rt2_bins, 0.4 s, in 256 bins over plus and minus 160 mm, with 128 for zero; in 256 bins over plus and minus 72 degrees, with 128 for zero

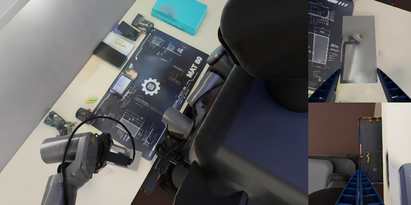R 73 179 -30, -15 52 -84, 99 10 -11, 2. L 291 267 91, -12 -5 -99, -31 95 -1, 79. Camera 129 186 855, 15 -24 -96, -84 -54 0

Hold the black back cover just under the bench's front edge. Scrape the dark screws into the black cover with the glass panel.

0 128 128 128 128 128 128 255 186 143 131 127 134 164 159
